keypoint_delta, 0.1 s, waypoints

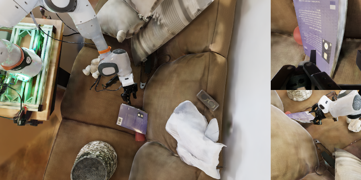R -23 1119 105, 19 70 -69, 55 51 66, 58. Camera 1406, 0 99 15, 100 0 0

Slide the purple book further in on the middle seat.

R505523496494502504488500496
